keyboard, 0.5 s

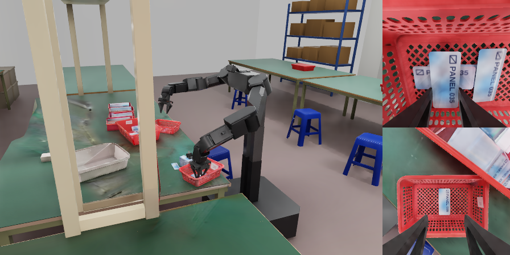R -211 652 2141, -16 93 -34, -92 -2 38, 49. L 45 781 1372, -5 100 6, 75 0 66, 34. Camera 807, 0 34 94, 100 0 0

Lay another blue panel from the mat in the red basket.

L> x9
